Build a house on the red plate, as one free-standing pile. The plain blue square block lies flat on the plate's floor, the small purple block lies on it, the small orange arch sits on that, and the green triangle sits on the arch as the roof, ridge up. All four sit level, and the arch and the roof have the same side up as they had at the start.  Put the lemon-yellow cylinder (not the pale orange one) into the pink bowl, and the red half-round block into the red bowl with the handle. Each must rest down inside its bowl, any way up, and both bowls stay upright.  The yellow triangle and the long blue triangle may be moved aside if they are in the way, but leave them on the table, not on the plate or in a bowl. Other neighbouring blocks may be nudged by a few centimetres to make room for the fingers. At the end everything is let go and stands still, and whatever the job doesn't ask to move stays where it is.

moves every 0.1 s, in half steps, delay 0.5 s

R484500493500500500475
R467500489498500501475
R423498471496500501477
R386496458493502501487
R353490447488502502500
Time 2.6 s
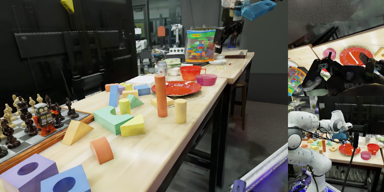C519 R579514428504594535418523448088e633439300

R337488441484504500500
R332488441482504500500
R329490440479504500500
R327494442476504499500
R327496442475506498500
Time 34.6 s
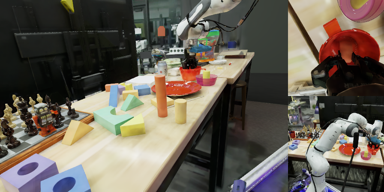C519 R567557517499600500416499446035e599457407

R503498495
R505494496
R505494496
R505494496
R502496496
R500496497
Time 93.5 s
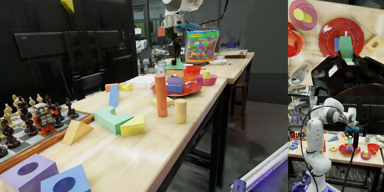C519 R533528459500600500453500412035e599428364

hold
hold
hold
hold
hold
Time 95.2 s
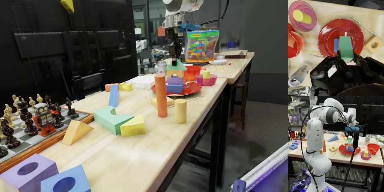C519 R534528458501600500453500412046e599428364

R500392500499500498531
R502388496497500500524
R505412493496498498516
R505438493496498498507
R506466495
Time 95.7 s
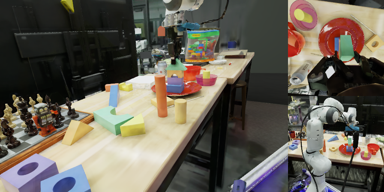C519 R533526459500600501452501412061e599428363

R505484496495498497500
R505492496495498497500
R505492496495498497500
R503492497495498497500
R503492497495498497500
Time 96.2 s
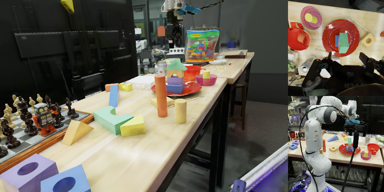C519 R533510459499600503452502412088e601427360

R503494500
R500496503
R498500504
R498504504
R498504504
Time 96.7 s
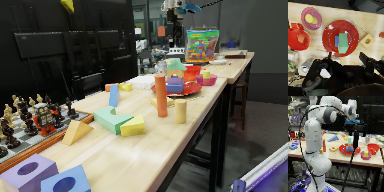C519 R533509459499600502453501412088e601427359

R500504503
hold
hold
hold
hold
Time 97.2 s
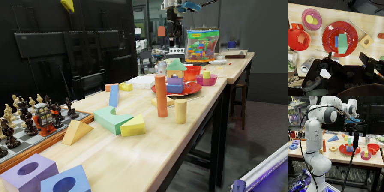C519 R533508459500600500453500412088e601427360

hold
hold
hold
hold
hold
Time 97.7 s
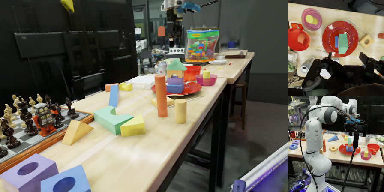C519 R533508459500600500453500412088e600427361

hold
hold
hold
hold
hold
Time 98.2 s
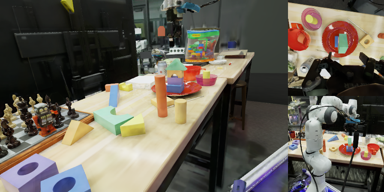C519 R533508459500600500453500412088e600427361

done
